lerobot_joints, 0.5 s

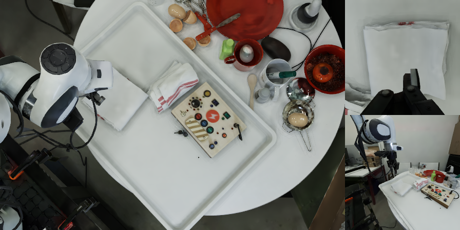R joints 3 11 7 -148 -2 160 8, 439 89 190, 0 3 -100, -6 100 3, 48. Camera 417 -254 1312, 12 12 -99, 70 -72 0
{"j1.pos": 2.6, "j2.pos": 11.1, "j3.pos": 7.3, "j4.pos": -147.8, "j5.pos": -1.7, "j6.pos": 159.9, "j7.pos": 8.0, "grip.pos": 55}

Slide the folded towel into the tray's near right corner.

{"j1.pos": 5.4, "j2.pos": 34.2, "j3.pos": 0.8, "j4.pos": -134.6, "j5.pos": -9.6, "j6.pos": 169.5, "j7.pos": 8.1, "grip.pos": 54}
